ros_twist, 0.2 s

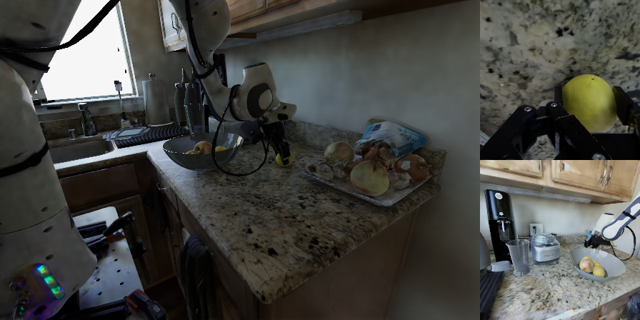R 683 102 28, 35 1 -94, 31 94 12, 54. Camera 114 -480 342, 51 78 -36, 82 -56 -4

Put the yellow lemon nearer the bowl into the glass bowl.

twist: {linear: {x: -0.057, y: 0.026, z: 0.146}, angular: {x: 0.01, y: 0.04, z: -0.09}}
gripper: {position: 0.014}
